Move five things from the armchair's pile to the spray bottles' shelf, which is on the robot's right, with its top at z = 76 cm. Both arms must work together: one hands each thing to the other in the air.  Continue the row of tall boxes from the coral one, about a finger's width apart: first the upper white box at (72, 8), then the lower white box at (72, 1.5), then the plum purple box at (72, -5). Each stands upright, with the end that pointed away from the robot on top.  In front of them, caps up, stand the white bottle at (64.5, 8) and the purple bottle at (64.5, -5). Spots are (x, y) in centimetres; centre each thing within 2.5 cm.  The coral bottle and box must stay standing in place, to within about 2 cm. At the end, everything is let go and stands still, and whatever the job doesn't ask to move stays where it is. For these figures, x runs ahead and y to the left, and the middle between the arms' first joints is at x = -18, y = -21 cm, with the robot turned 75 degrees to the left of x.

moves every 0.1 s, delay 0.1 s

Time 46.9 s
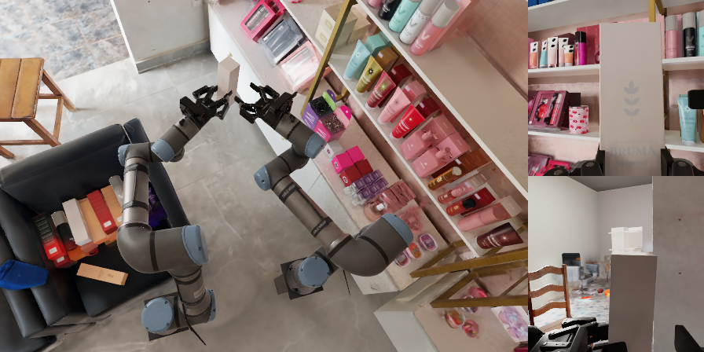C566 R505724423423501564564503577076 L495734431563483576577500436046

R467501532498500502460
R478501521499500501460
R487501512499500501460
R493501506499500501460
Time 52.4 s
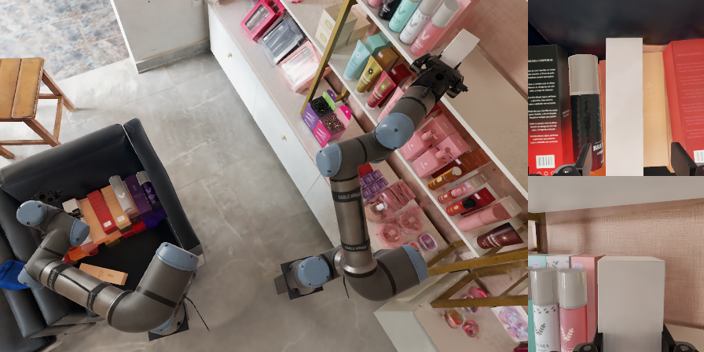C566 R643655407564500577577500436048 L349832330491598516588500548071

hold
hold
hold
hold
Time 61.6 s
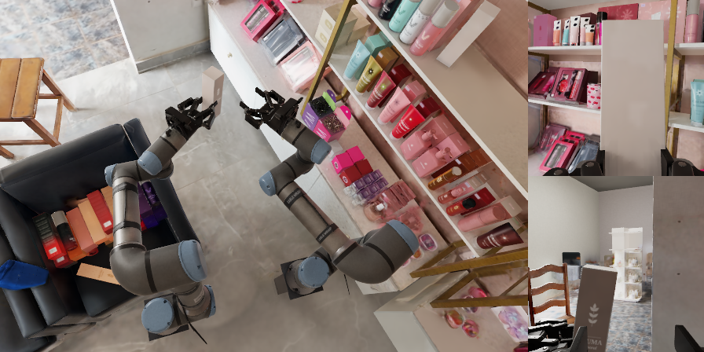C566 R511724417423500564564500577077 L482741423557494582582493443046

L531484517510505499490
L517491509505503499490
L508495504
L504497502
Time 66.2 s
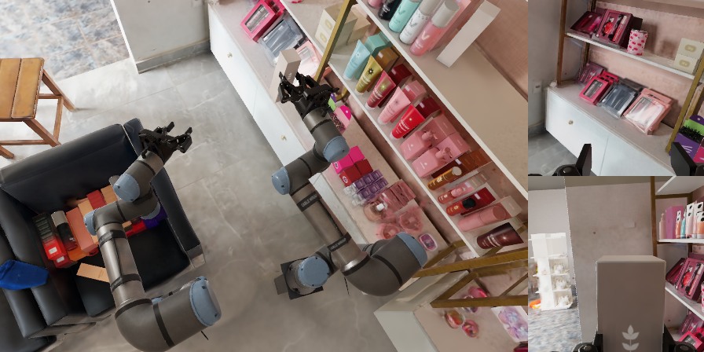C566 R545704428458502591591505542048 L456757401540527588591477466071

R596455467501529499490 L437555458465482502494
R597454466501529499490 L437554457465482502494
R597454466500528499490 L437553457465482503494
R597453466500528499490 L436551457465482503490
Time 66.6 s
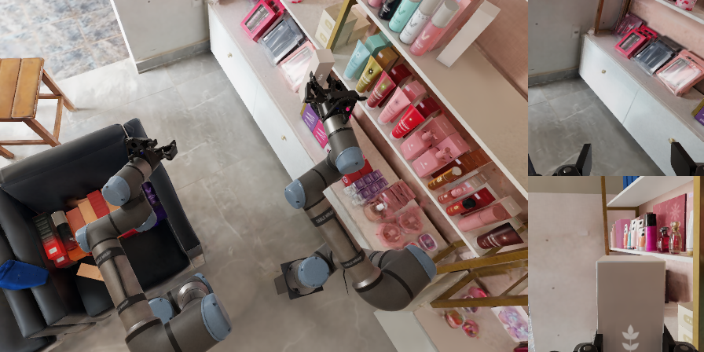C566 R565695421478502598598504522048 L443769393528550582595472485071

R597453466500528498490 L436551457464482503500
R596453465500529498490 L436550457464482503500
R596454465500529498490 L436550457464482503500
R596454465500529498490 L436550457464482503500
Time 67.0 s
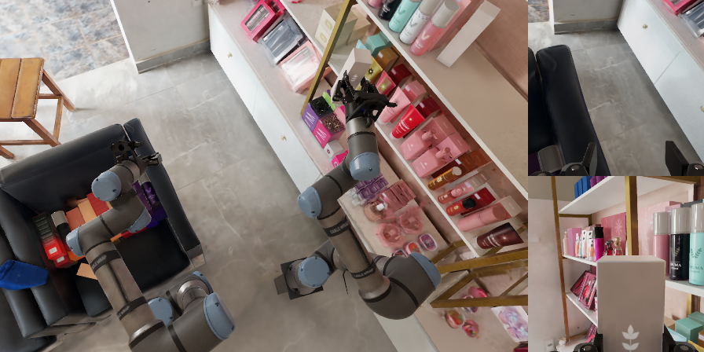C566 R591682413505502600600502495048 L426783381513575565596474511062

R596454465501529498490 L436550457465481503500
R596454465501529499490 L436550457465481503500
R596453465501529499490 L436551458465481503500
R596454465500529499490 L436552458465481502500
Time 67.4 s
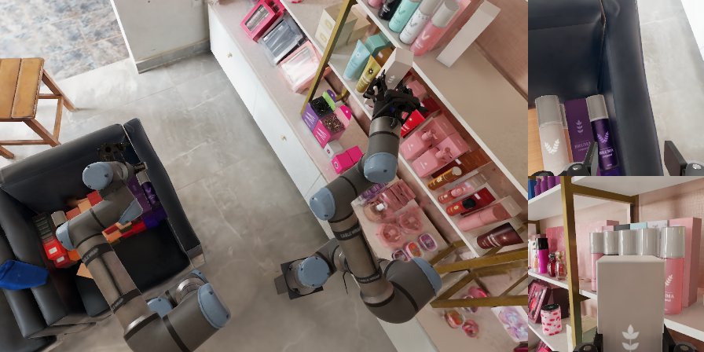C566 R614671405529501596596501471048 L411795371503591542593482532061

R594455466500528498490 L442564463468483502500
R592456466500528498490 L447575468471485502500
R581461470500524498490 L461577478479490501500
R570466474500521499490 L473575486486493501500
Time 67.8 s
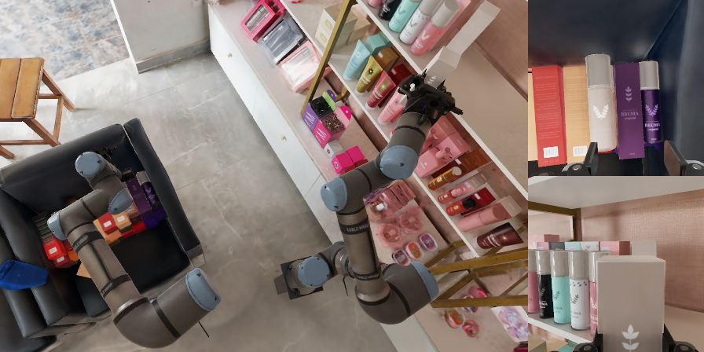C566 R637660397550501586586500450048 L397809362498599516587494548061

R549476482500515499490 L484556492491496501500
R531485488500510500490 L491538496495498500500
R517492494500505500490 L496522498
R508496497 L498512499
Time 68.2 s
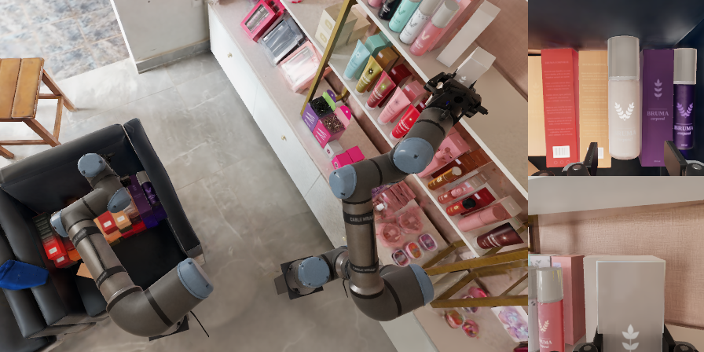C566 R650654392562500579579499438048 L392823359497600507585499552061

R504498499 L499507499
L499504500
L499503500
hold
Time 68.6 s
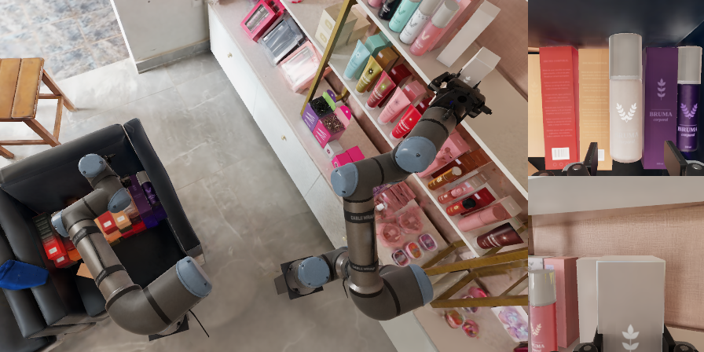C566 R652653392563500577577499437048 L391825359497600506585500553061

hold
hold
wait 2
R507501509 L501505500
R515501517 L500511500
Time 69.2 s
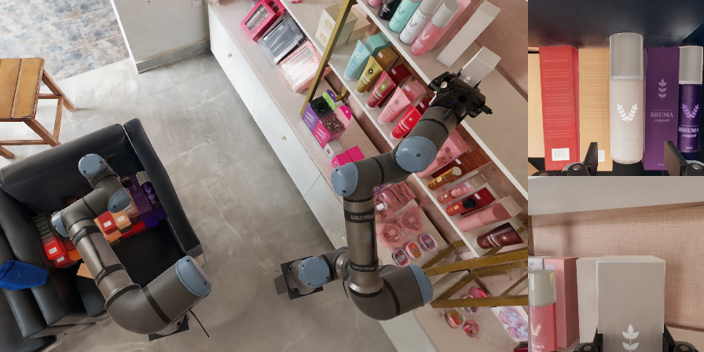C566 R652653392563500578578500437048 L391826359497600505585500553061

R529501532 L500517501
R540501543 L500522501
R548502552 L500527501
R554502557 L500530501
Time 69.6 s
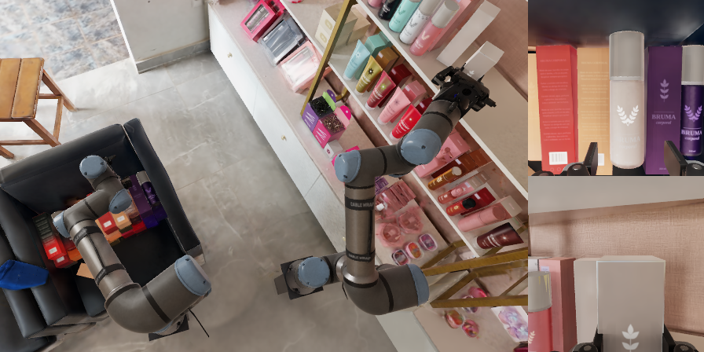C566 R657653399563500578578500437048 L391829359497600506585500553061

R556503559 L500533502
R556503560500501500490 L500535502
R550504555 L500533502
R543504550 L500531502
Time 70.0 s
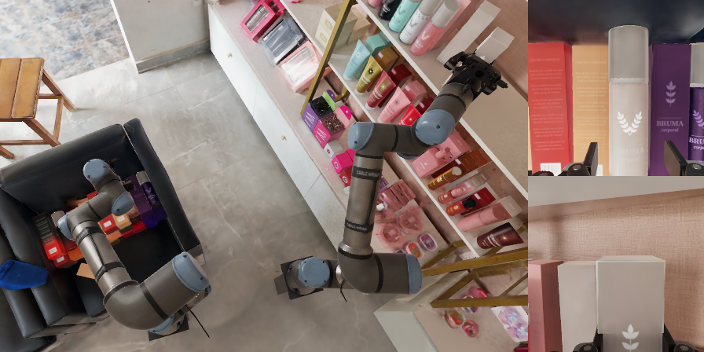C566 R668654411563500578578500437048 L391836360497600506585500553061

R535505543 L500529501
R528506538 L500528501
R520509528 L501525501
R514512519 L501523501
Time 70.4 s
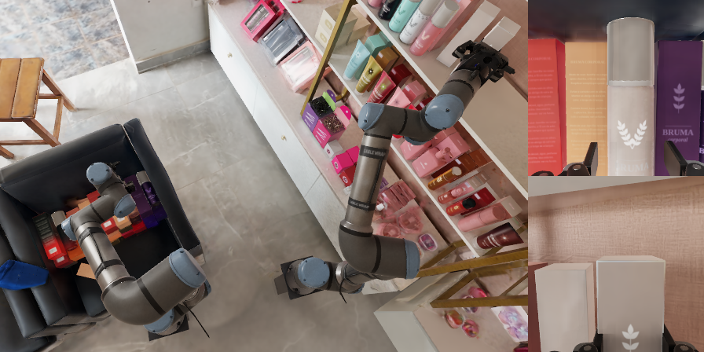C566 R678655423564500577577500436048 L391843360497600506585500553061

R509510511 L501521501
R505507506 L500520501
R503506503500500500514 L500514501500501500460
R502503502500500500513 L500510501500501500460
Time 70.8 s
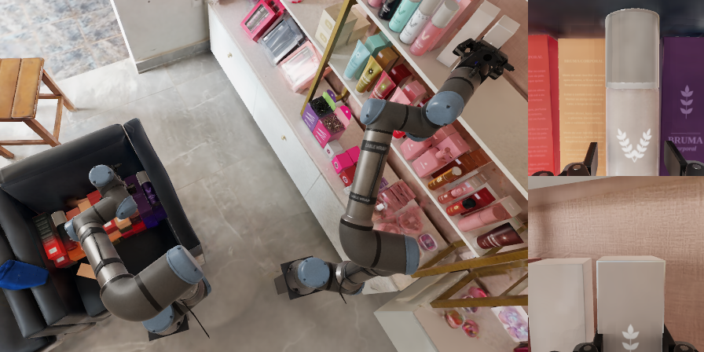C566 R681657428564500577577500436048 L390849360497600506585500553061

R501502501500500500513 L501505501500501500460
R501501501500500500513 L501503501
R500501501500500500513 L501501500500501500460
L501501500500500500460
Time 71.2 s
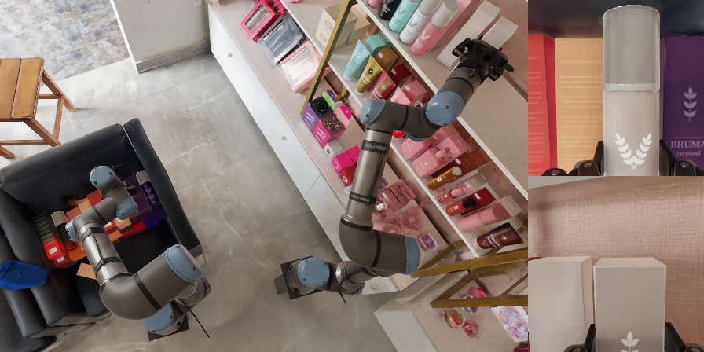C566 R681658428564500577577500436060 L390851360497600506585500553048

L501501500500500500460
L501501500500500500460
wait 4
R493499491 L501489499
R486498482 L502477499
R473496466 L502455498
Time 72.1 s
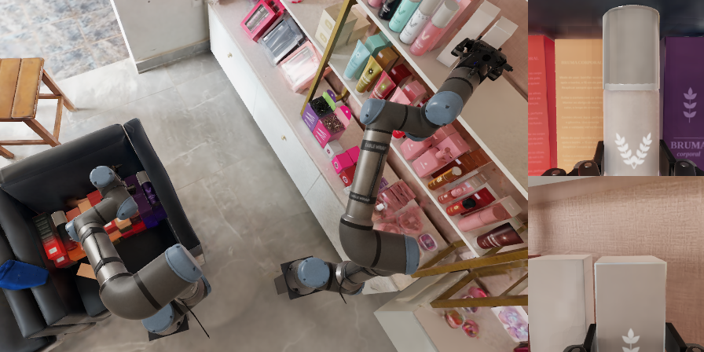C566 R681658428564500577577500436061 L390851360497600506585500553048

R462495451 L501435499
R451496436 L502417499
R443498425 L503405499
R432504423500498500500 L513399505505503500490
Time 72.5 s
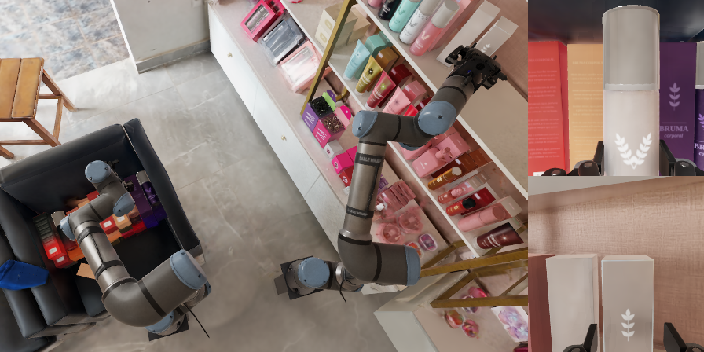C566 R674657420564500577577500436061 L391840360497600505585500553048

R425509425500495500500 L522397512509506500490
R416521446500488500500 L539407523517510499490
R409530465500482500500 L552417533523514499490
R405539486501476500500 L562428541528516498490
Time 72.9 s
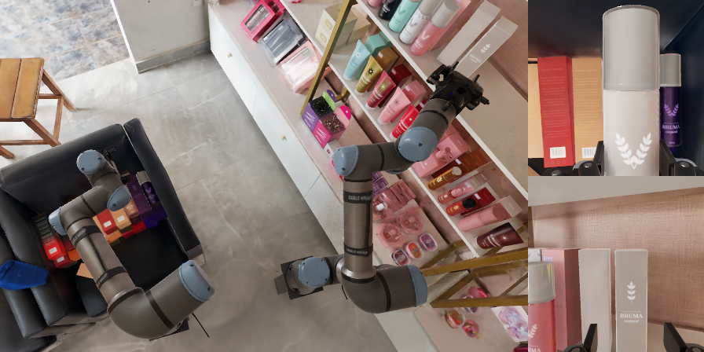C566 R654659401560500580580499440061 L395814363498599512587496549048

R402544500501472500500 L569436546531518498490
R400547509501470500500 L572441549533519498490
R399549513500469500500 L574445549533519497490
R398549516500469500500 L575447549533519497490
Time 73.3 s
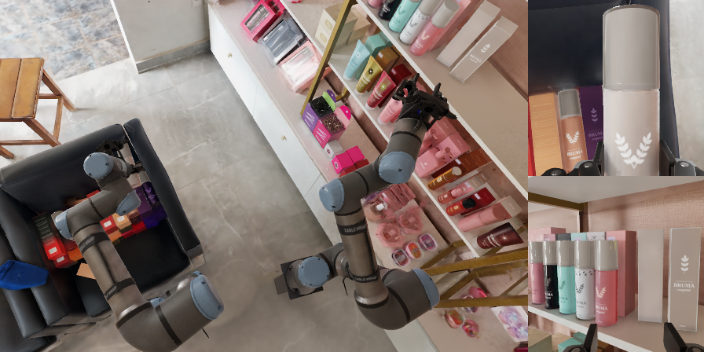C566 R631669400542500591591500458061 L410799374502593536593485534048

R397550516500468500500 L575447549533519497490
R397550517500468500500 L575447549533519497490
R397550516500468500500 L576447549534520498490
R397549516500468500516 L576447548534520498490
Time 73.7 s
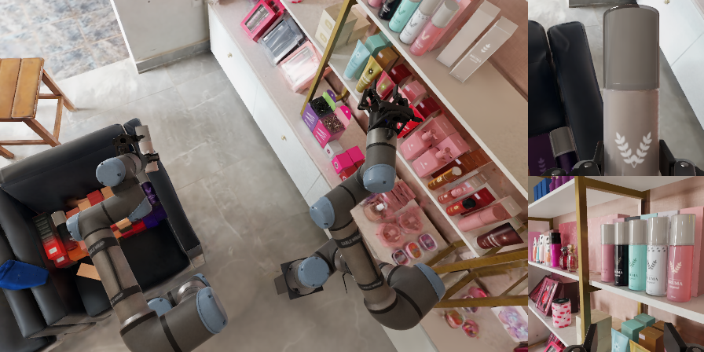C566 R606681404516500599599499484061 L427786386512580559596476514048

R397549516500468500516 L576447548534519498490
R397549516500468500516 L576447548533519497490
R397549516500468500516 L576448547533519497490
R396550516500468500510 L576448547533520497490
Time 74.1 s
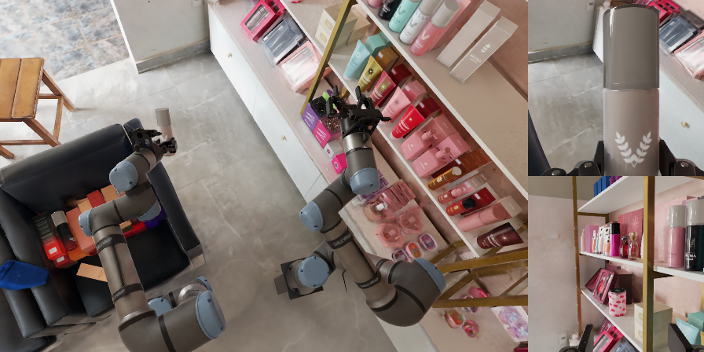C566 R581693408490500599599500510072 L445774399523560576596474492048

R397550516500468500500 L576448546533520497490
R397550516500468500500 L577448546533520497490
R398550516500469500500 L577447546534520497490
R398550516500469500500 L577447546534519497490
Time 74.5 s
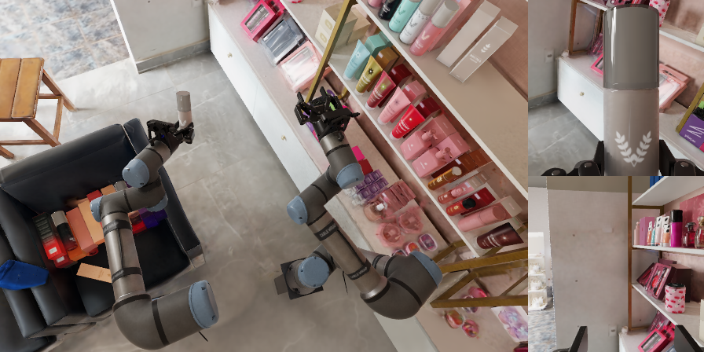C566 R555705412464500593593500536076 L462761411537537585592477469048

R398550516500469500500 L577448545534519497490
R400550515500469500500 L575449544533519498490
R401549515500469500500 L574450543532519498490
R413544513500472500500 L566457538529517498490
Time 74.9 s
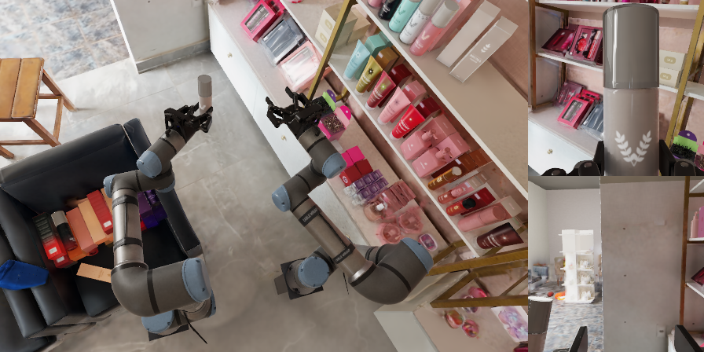C566 R531717416441501581581500559076 L480749422551512585586487450048

R424538511500476501500 L558462533525515498490
R448525507501483501500 L541474522518510499490
R467516505501489501500 L527484513511507499490
R483508502500494500500 L515491507506504500490
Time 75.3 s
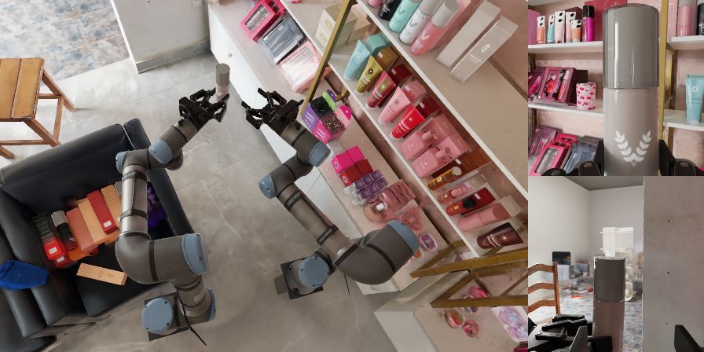C566 R512727418426500567567500574077 L494740431561494579579497438048

R492503501 L508495503503502500490
R497500501 L505497501
L503498500
L502498499
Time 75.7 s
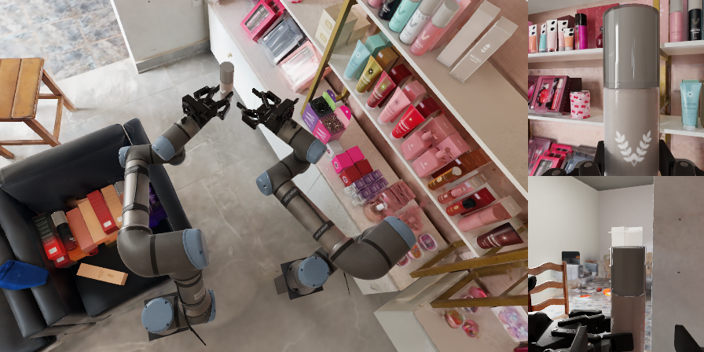C566 R509728419423500564564500577077 L496738432563491577577500437048

hold
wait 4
R491500508
R482500517
R466501531501500501494
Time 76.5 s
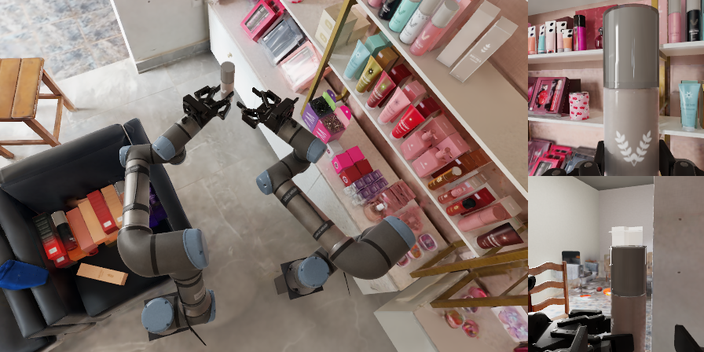C566 R508728419423501564564500577077 L497738432563491577577500436048

R454501542501500501494
R451501544500500501494
R451501543
R464501532500500501460
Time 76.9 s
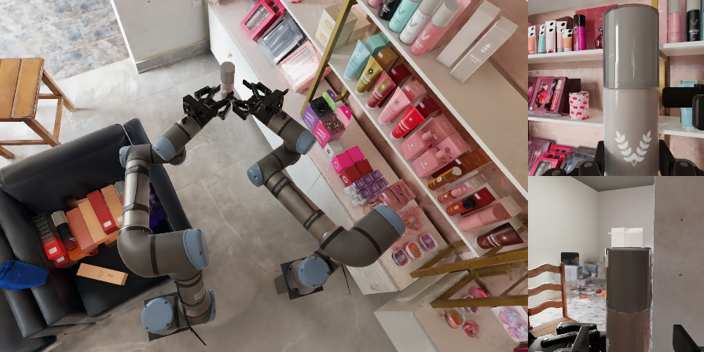C566 R500728427423500564564500577074 L497738432563491577577500436048

R476501521500500501460
R486501512500500500460
R493501505500499500460
R496501502500499500460
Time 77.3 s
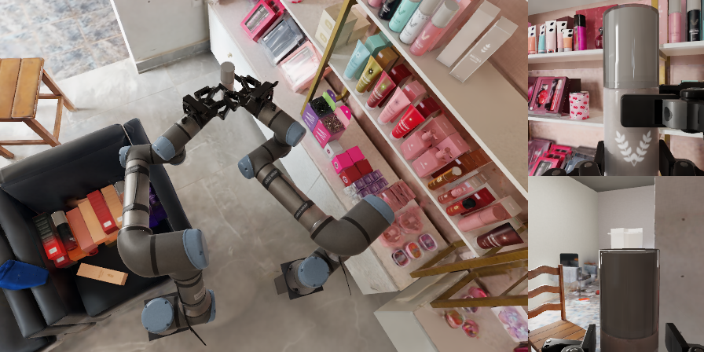C566 R492728434423499564564500577056 L497738432563491577577500436048

R497501501500500500460
R498501501500500500460
R499501500500500500460
R499501500500500500460
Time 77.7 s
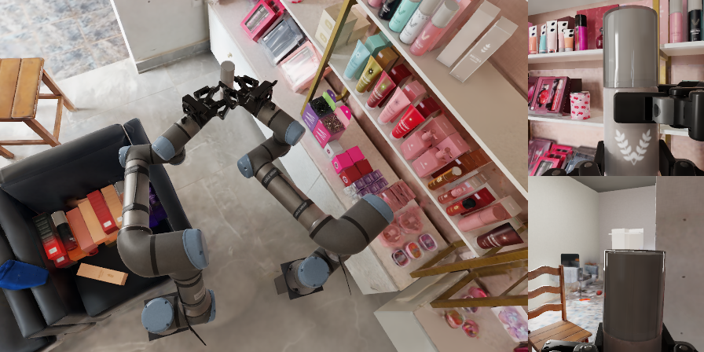C566 R491728434423499564564500577047 L496738432563491577577500437048

hold
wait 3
L502500500500501500524
L502500500500501500524
R500500500 L502499500500501500524
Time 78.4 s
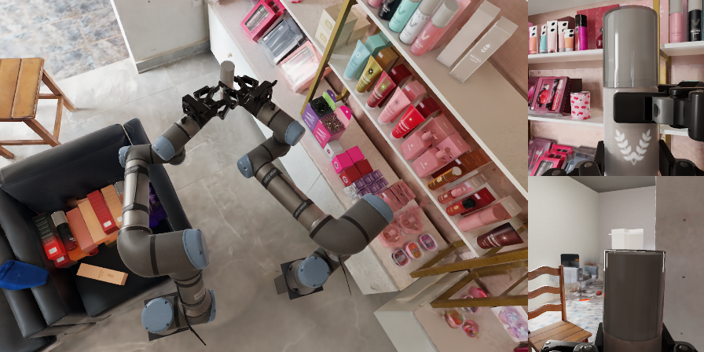C566 R491728434423499564564500577047 L496738432563491577577500437048

L502499500500501500524
R507500509 L494500490500500500523
R516499517 L485503481500500500507
R536494524500504500490 L468509464498498500500
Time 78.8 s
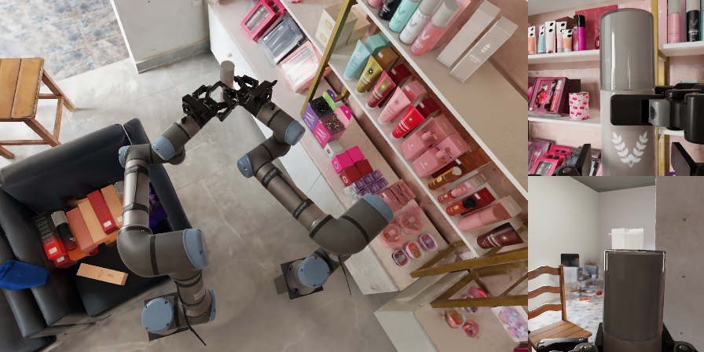C566 R492728435423499564564500577047 L496738432564491577577500436072

R555488528500508500490 L454514450495497500500
R572478517500516500490 L444526446487493501500
R584468505500521500490 L439536447480489501500
R592459492500526500490 L439544452473486502500
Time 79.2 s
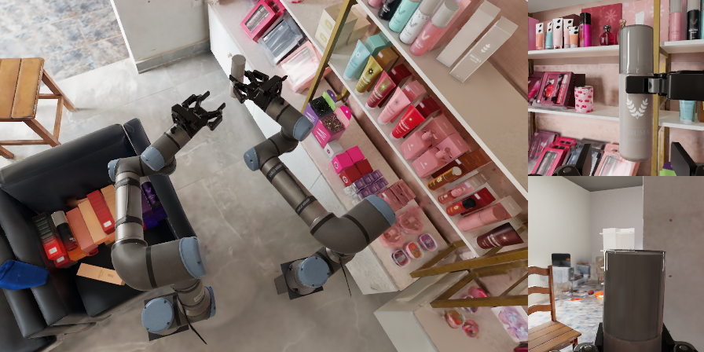C566 R503726441427500568568500573047 L486741422561495579579497438071

R595456484500529500490 L440550457469484503500
R597454480500530500490 L441553460467483503500
R598454477500531500490 L442556461466482503500
R598454476500531500490 L442556462466482503500
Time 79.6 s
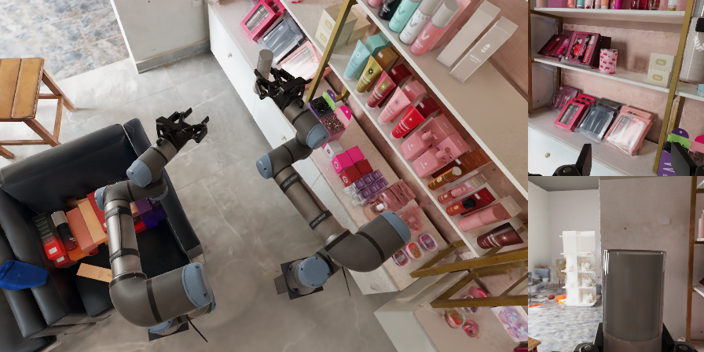C566 R525715439445500583583500555047 L472751411551515585586485451071

R599453475500531500490 L443557462466482503500
R599453475500531500490 L443557462465482503500
R599453475500531500490 L443556461465482503500
R599452474500531500490 L443556461465482503489
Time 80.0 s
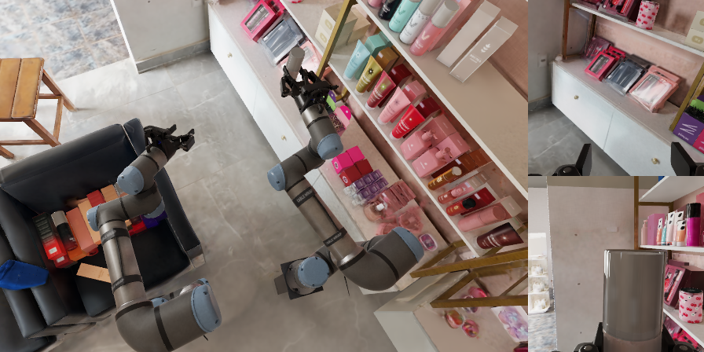C566 R548704434468500595595500532047 L458764403537541583592476470071

R599452474500531500490 L443555460465482503489
R599452474500531500490 L442553460465482504489
R599452474500531500490 L442553460465482504490
R599451473500531500490 L442552460465482504500
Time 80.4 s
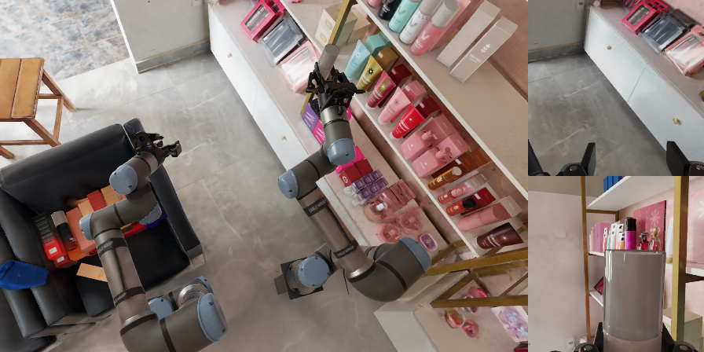C566 R572693429493500600600500507047 L444778394524564573596472493063

R599451473500531500490 L442552460465482503500
R599451473500531500490 L442552460465482503500
R599452473500531500490 L442552461465482503500
R599452473501532500490 L442552461465482503500
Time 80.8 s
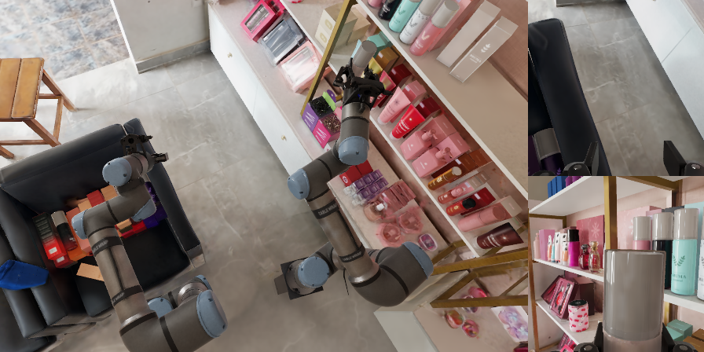C566 R595681423519500598598500481047 L430790384513583554596476515060

R598453473500532500490 L443551461465482503500
R596453474500531500490 L443553461465481503500
R594454474500530500490 L443554461465481504500
R583459477500527500490 L448566465469483503500
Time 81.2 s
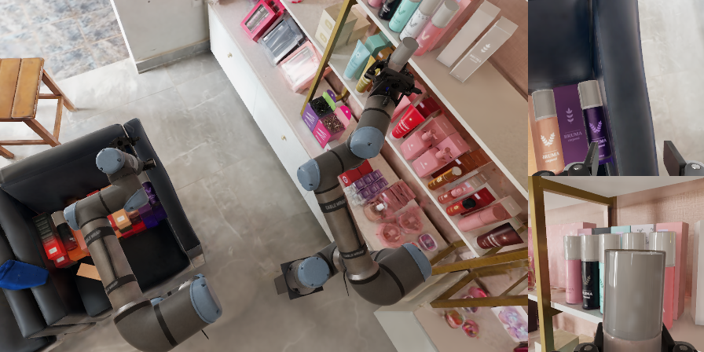C566 R616671418541500591591500459047 L418801376505595532593484533060

R572465479500523500490 L454576469472485503500
R551476485500516500490 L467577477480490502500
R532485490500510500490 L478575484487493501500
R518492494500506500490 L487556490492496501500
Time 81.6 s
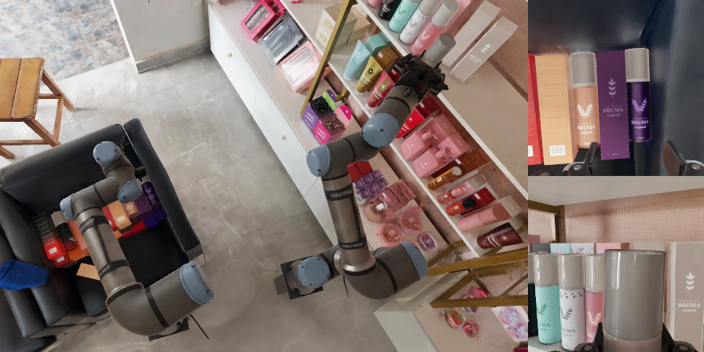C566 R636661413560500580580500440047 L406817368500600508588496548060

R509496497 L493537494496498501500
R504498498 L497521497
R502499499 L498511498
L499506499
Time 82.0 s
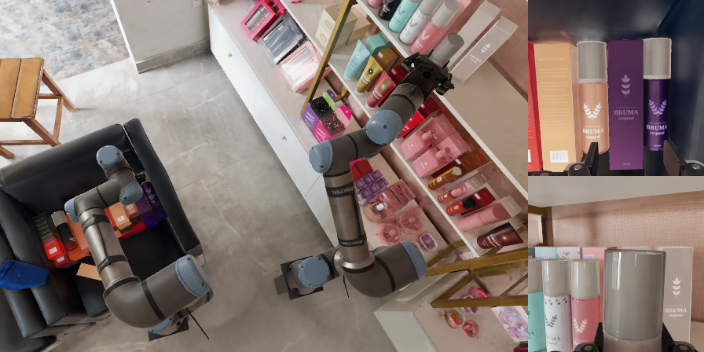C566 R640659412564500577577500436047 L403829366500600501586500550060

L500503499
L500502499
hold
hold
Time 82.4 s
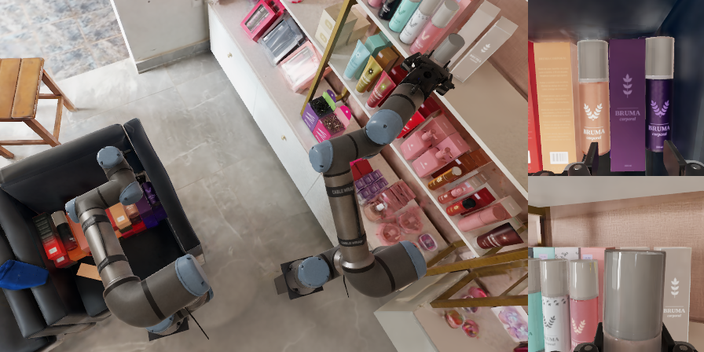C566 R640659412564500577577500436047 L403831366499600501586500551060

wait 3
R507501507 L500511501
R514502514 L501522501
R526503527499499499490 L501539501
R536503537 L501552501
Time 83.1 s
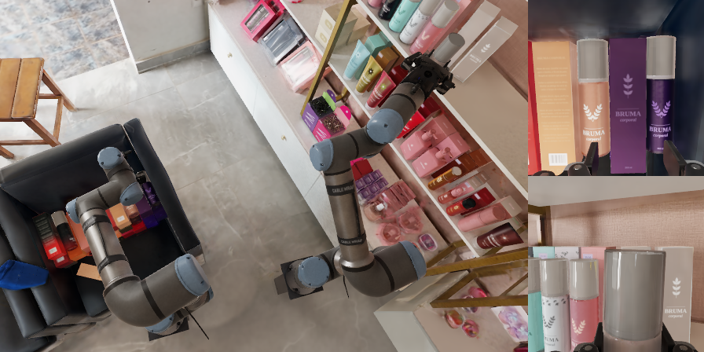C566 R641659413564500577577500436047 L403833366499600501586500551060

R541504543 L501555501
R543505547 L501555501
R539505544 L501549501
R534505541 L501542501
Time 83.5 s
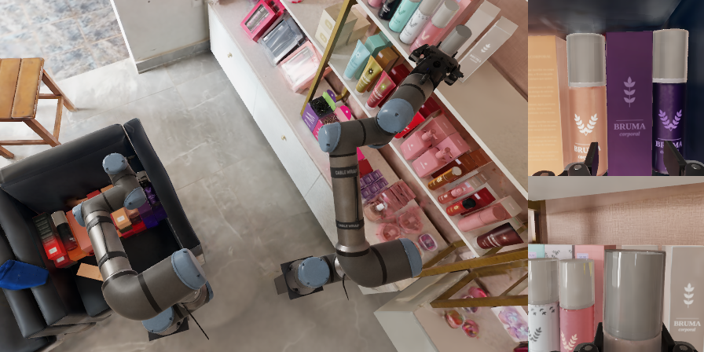C566 R649660422563500577577499437047 L403844366499600501586500551060

R528506535 L501535501
R523507530 L500529500
R516509522 L500520500
R511511515 L500513500
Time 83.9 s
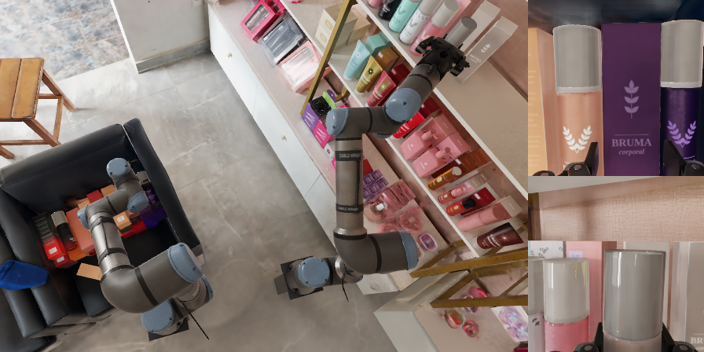C566 R657662432563500578578498437047 L403854366499600501586500551060

R507509509 L500508500
R504506505 L500504500
R502505503499500499514 L500502500500500499460
R502503502499500499512 L500500500500500499460
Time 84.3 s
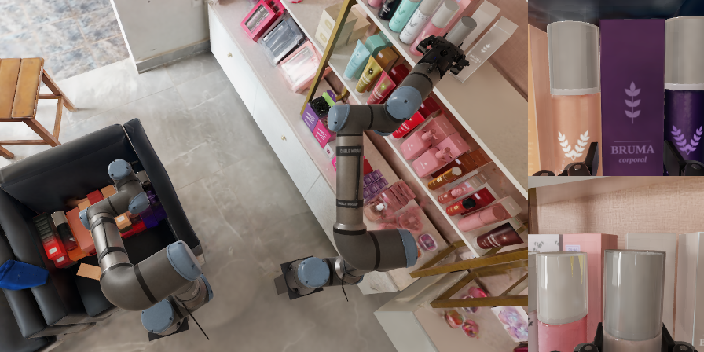C566 R659664435563500578578499437047 L403857366499600501586500551060

R501502501499500500512 L500500499500500499460
R501501501500500500512
R501501501500500500512 L500499499500500500460
L502496498500500500460
